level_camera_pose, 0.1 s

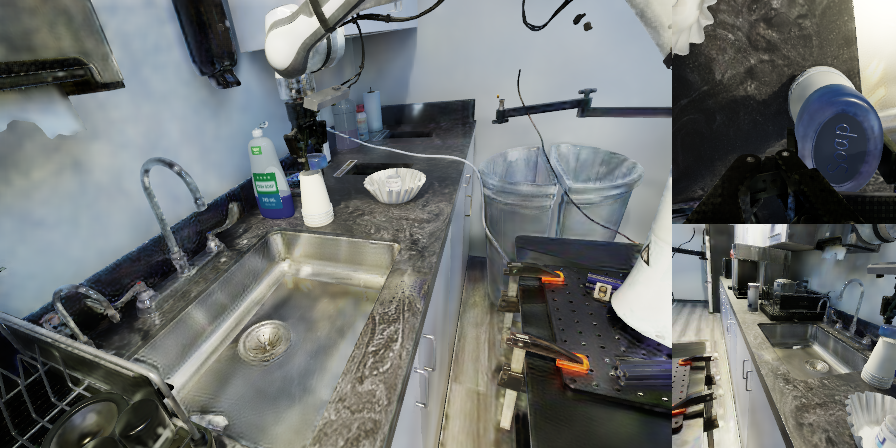R -99 261 837, 3 100 1, -58 3 -81, 56. Camera 430, -7 47 88, 99 14 0
R475565459503600501442503419056

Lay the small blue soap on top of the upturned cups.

R471568460500600500441500419031
